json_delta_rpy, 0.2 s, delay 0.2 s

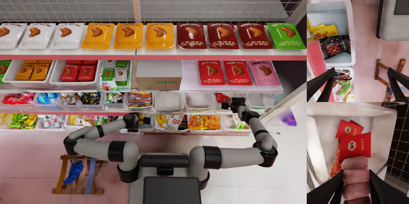R 466 -479 553, 74 3 -67, 67 0 74, 38. L 309 186 474, 1 0 -100, -100 0 -1, 89. Camera -106 33 1592, 47 2 -88, 2 -100 -1

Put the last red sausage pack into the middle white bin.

{"right": {"position": {"x": 17.0, "y": -2.1, "z": -9.5}, "rotation": {"roll": 4.6, "pitch": 3.9, "yaw": -2.1}, "grip": 0.00}}
